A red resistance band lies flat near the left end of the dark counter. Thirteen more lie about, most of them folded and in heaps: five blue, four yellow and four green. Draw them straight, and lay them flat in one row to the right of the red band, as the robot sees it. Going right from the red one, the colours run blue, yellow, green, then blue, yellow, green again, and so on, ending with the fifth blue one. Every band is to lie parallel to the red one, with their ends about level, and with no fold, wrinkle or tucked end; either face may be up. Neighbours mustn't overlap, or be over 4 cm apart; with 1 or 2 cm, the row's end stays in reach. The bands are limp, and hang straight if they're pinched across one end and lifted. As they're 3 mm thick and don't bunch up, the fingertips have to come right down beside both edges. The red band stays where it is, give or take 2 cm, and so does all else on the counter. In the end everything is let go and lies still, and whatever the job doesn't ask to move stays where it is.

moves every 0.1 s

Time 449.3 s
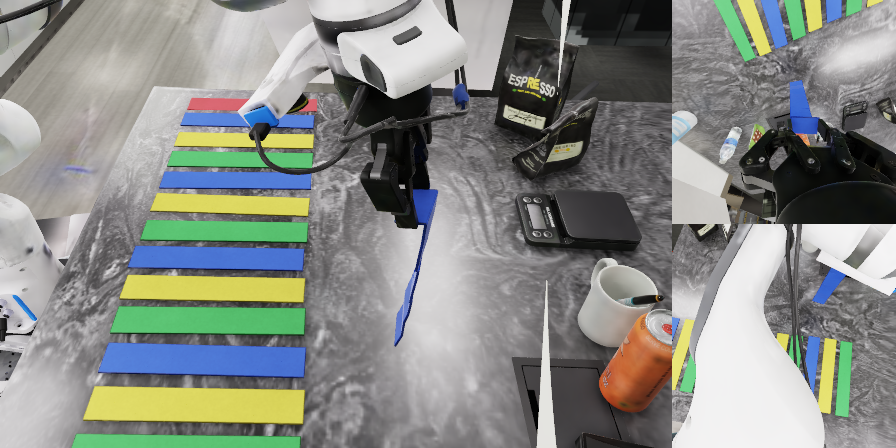C544 R518599355527596500534491594049e395569403

hold
R499499501
R499499501
hold
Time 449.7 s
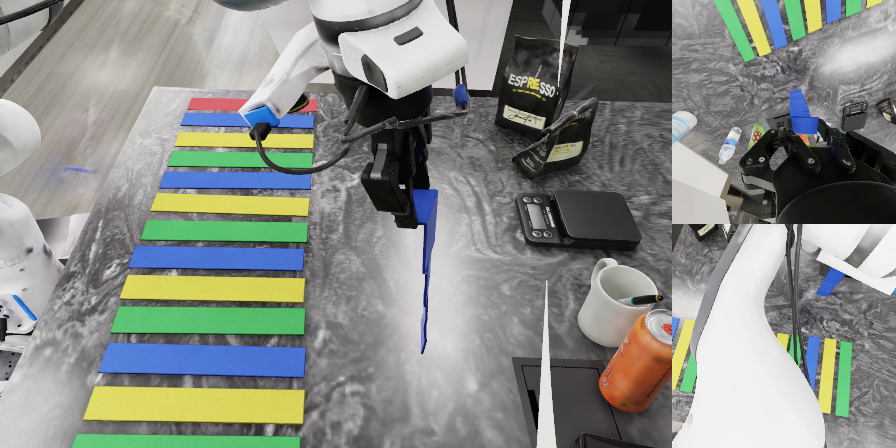C544 R518599355527596500534491594049e396569403

hold
hold
hold
hold
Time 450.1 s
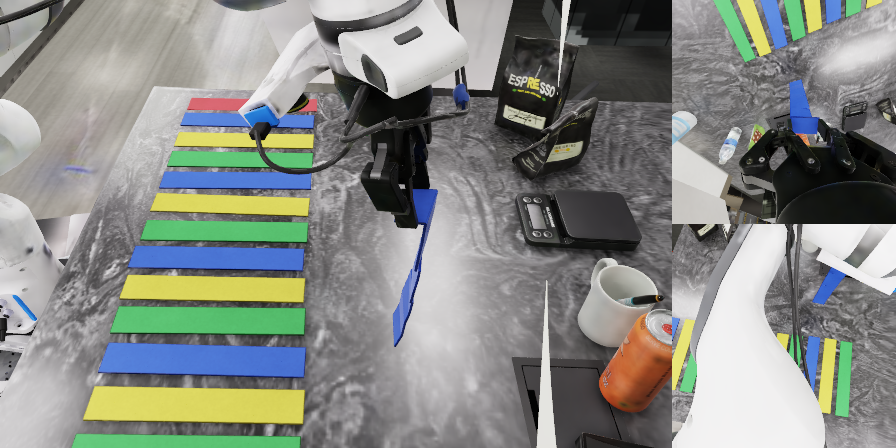C544 R518599355527596500534491594049e396569403

hold
hold
hold
hold
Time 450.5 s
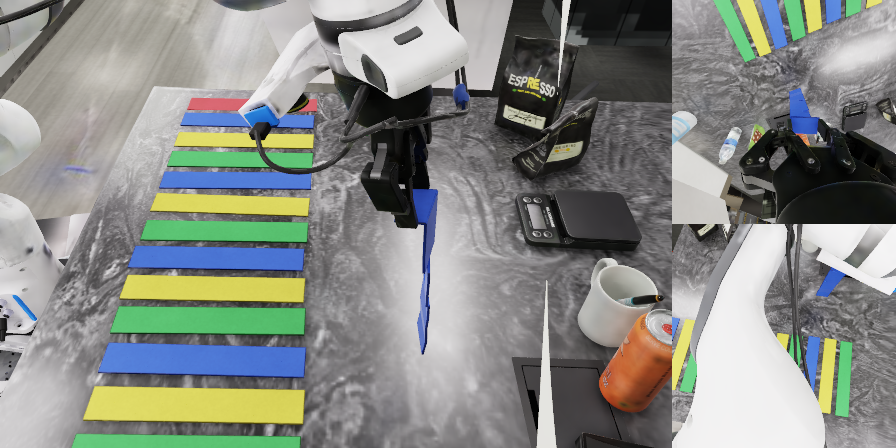C544 R518599355527596500534491594049e396569403

hold
hold
hold
hold
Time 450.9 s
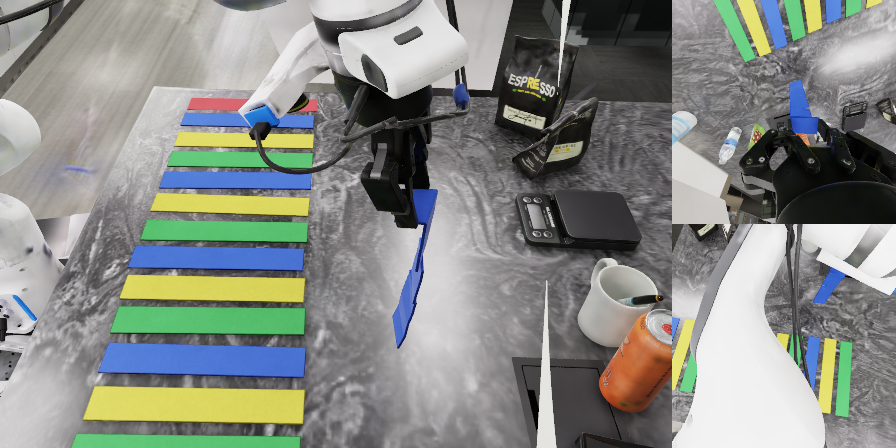C544 R518599355527596500534491594049e396569403

hold
hold
hold
hold
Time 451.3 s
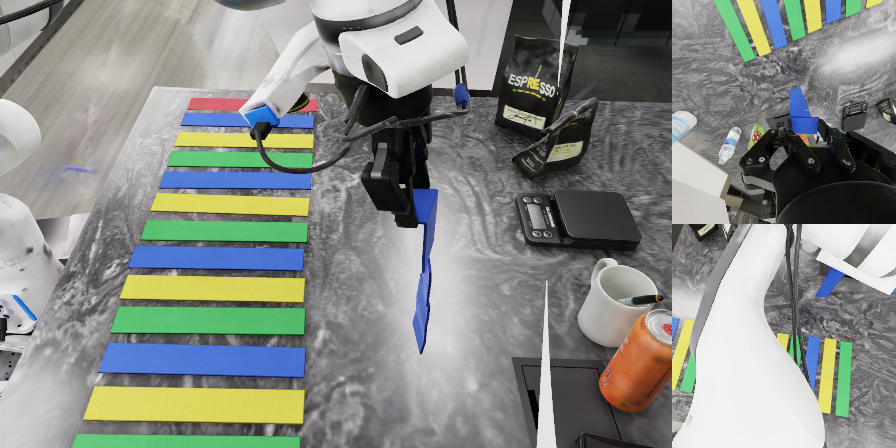C544 R518599355527596500534491594049e396569403

hold
hold
hold
hold
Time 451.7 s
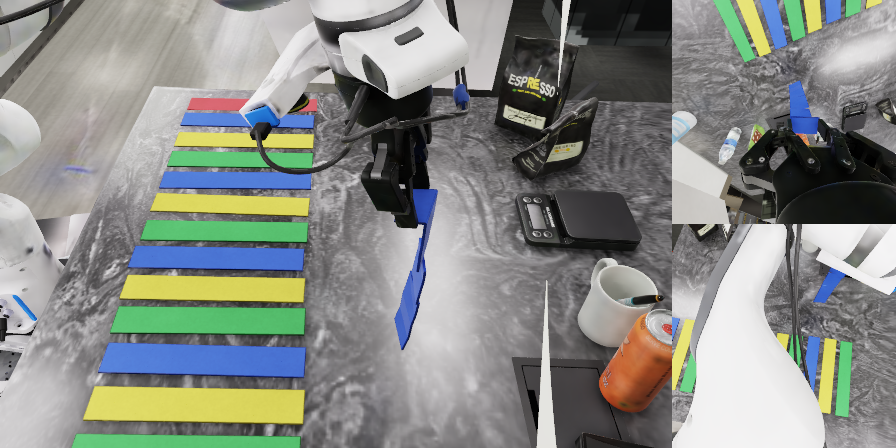C544 R518599355527596500534491594049e396569403

hold
hold
hold
hold
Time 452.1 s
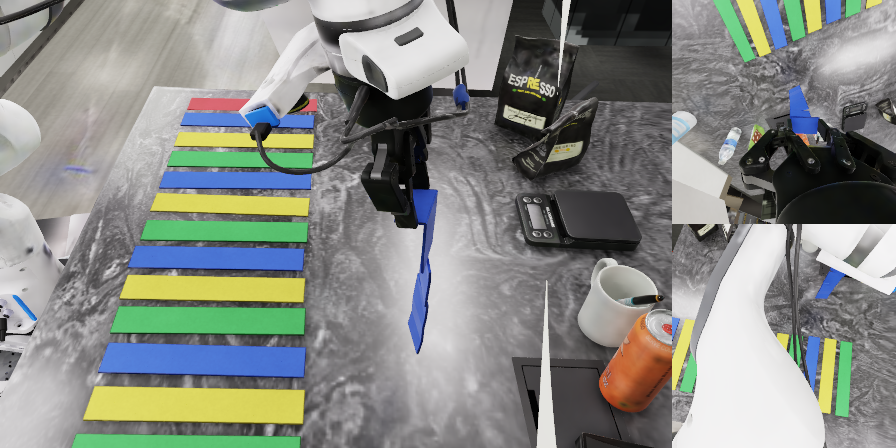C544 R518599355527596500534491594049e396569403

hold
hold
hold
hold
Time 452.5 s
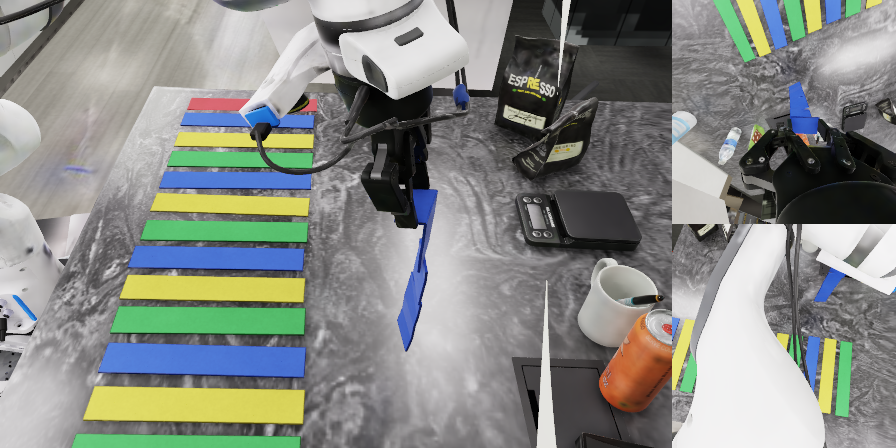C544 R518599355527596500534491594049e396569403

hold
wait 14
R500500496500499500490e500500499
R499503486499496499490e500501496
R498506472499493497490e499502491
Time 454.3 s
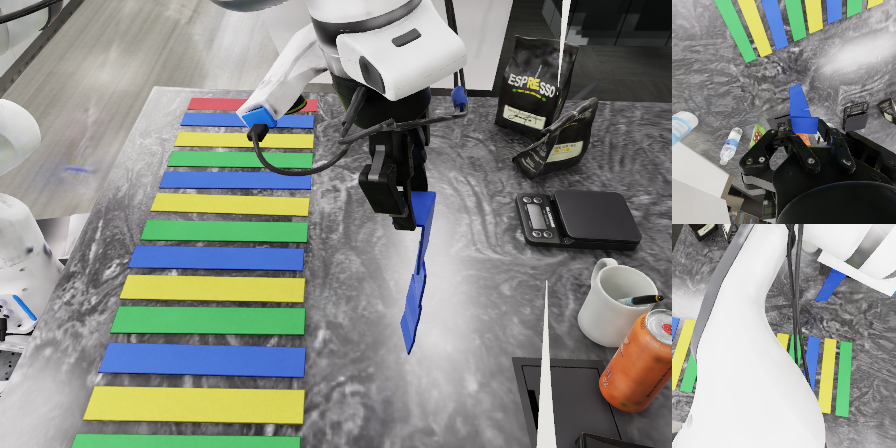C544 R517600353527596499534491594049e395569403

R497510456498488495490e499504485
R494514441498485494490e498505480
R491517429497483493490e498507476
R489518424496482492490e498509473
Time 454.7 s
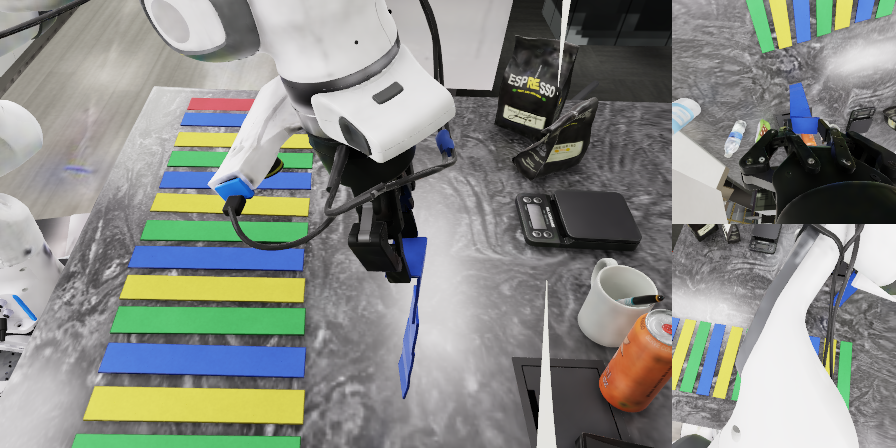C544 R514602339530595500524493597049e394569399

R488519423495482491490e498510473
R487518428494483491490e498510474
R488515436494484492490e498509477
R490512449494486494490e499509480
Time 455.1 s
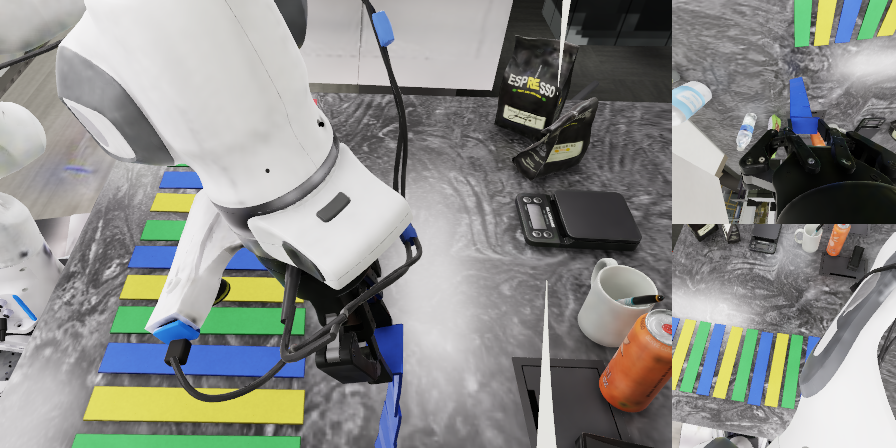C544 R507608314538593499508498600049e392571392

R495508465496489495490e501508485
R502504481497492496490e502506490
R506501492499495497490
R508500498499496498490
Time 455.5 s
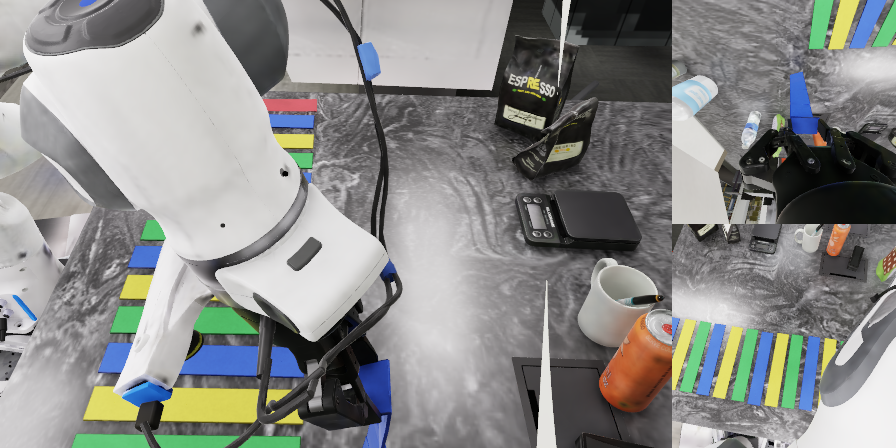C544 R504609308540592499503500600049e391571390

R508500499500496498490
R508500499500496498490
R507500498500496498490
R507500498500497498490
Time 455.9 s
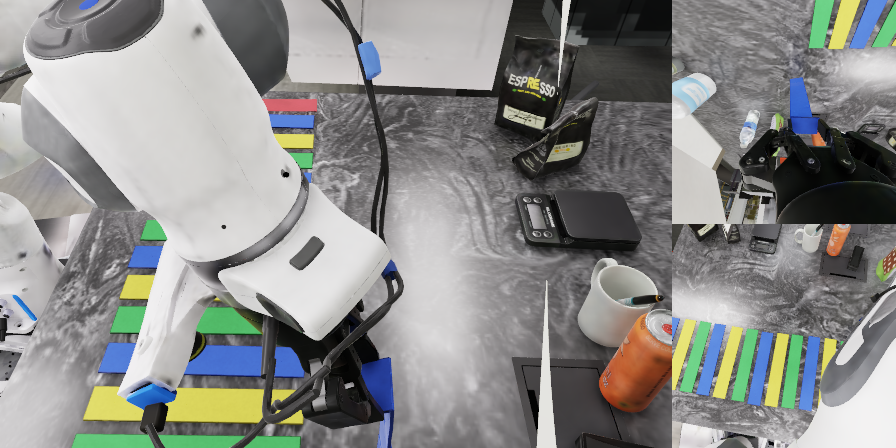C544 R505609309540591499501500600049e391572390

R506500497
R504500497
R502499497
R501499498
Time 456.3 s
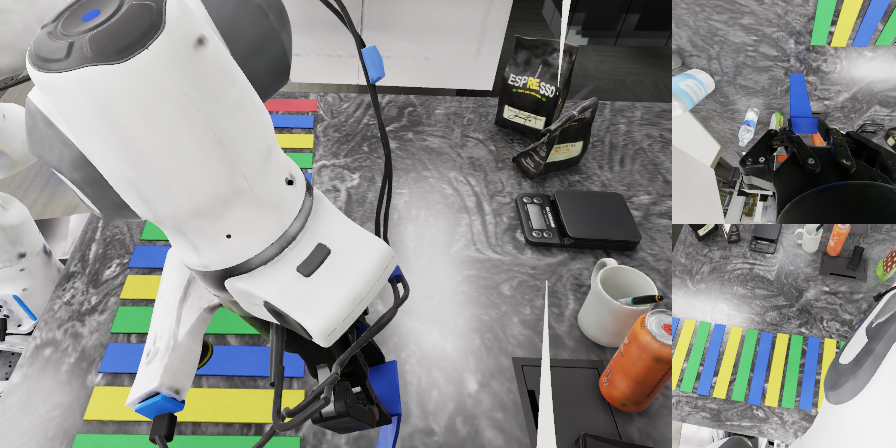C544 R506610308542591500500500600049e392572389

hold
hold
hold
hold
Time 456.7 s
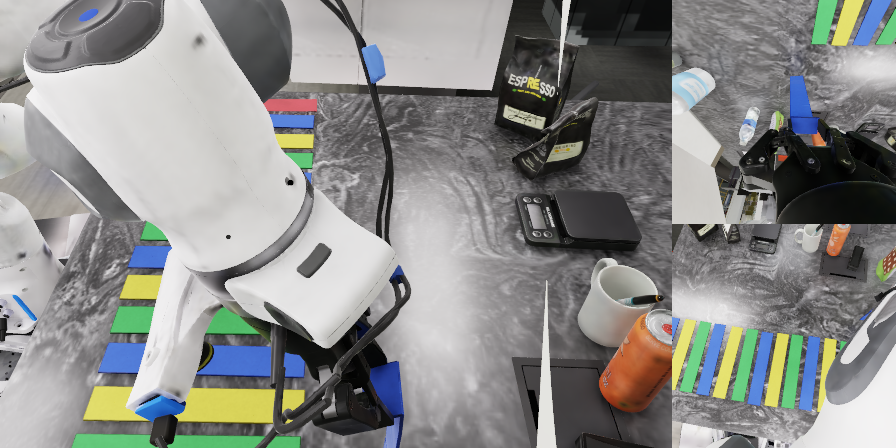C544 R506609307542591500500500600049e392573388

hold
hold
hold
hold
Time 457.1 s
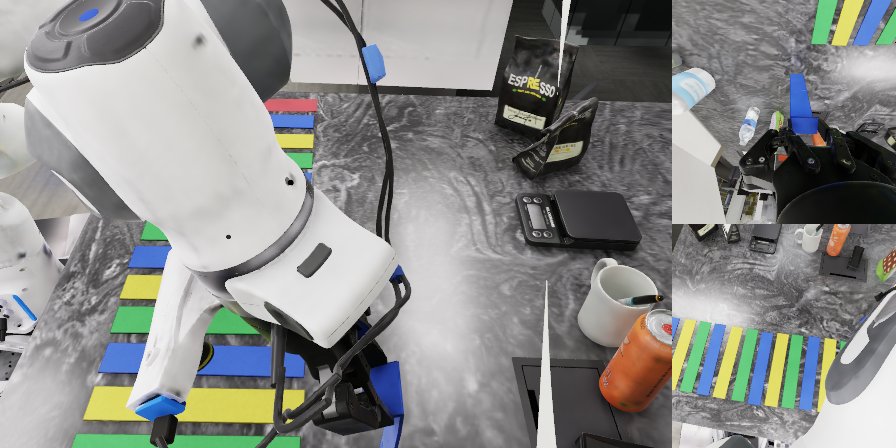C544 R506609307542591500500500600049e392573388

hold
hold
hold
hold
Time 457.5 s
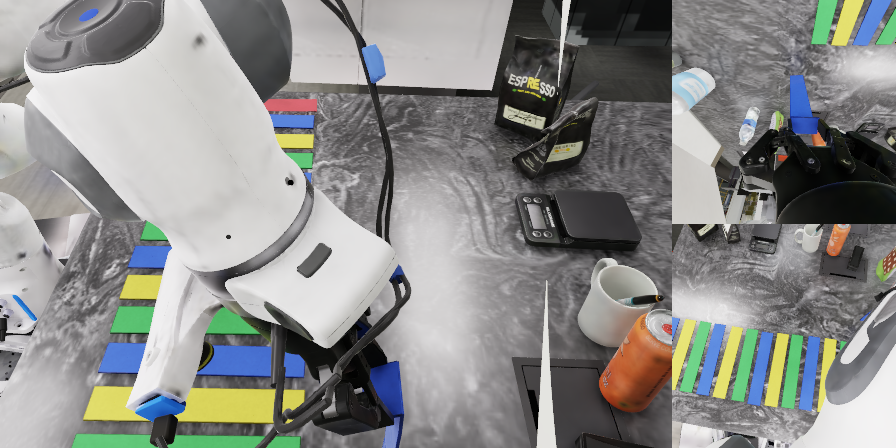C544 R506609308542591500500500600049e392573388

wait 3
R495503501500501503490
R493505501500501505490
R484516500499501510490
R477526498498501514490
